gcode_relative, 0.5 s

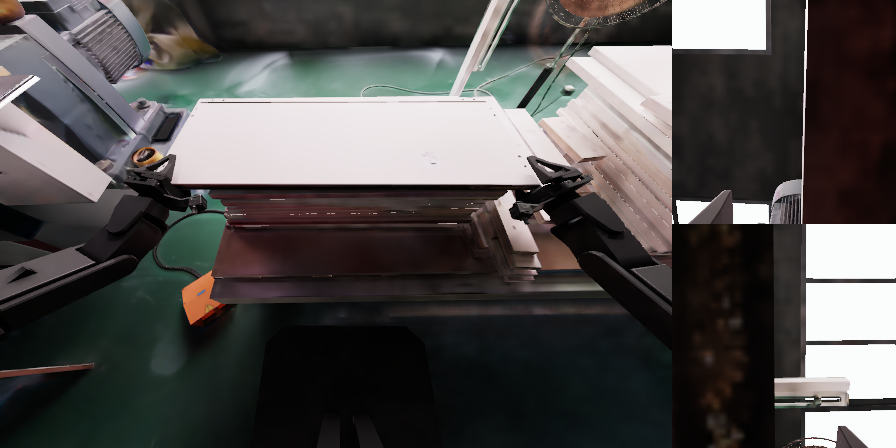R 573 -390 237, 94 34 4, -4 0 100, 43. L 581 394 237, 99 -14 5, 6 2 -100, 44. Base. Camera 222 26 588, 51 1 -86, 1 -100 -1

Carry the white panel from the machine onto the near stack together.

T1 G91 G1 X1.9 Y0.6 Z-2.1 A0.1 B0.9 C0.0 S52.2
T2 G91 G1 X2.1 Y3.7 Z6.3 A-0.5 B0.0 C0.7 S51.9
M100 (base) 0.0 -0.1 0.0
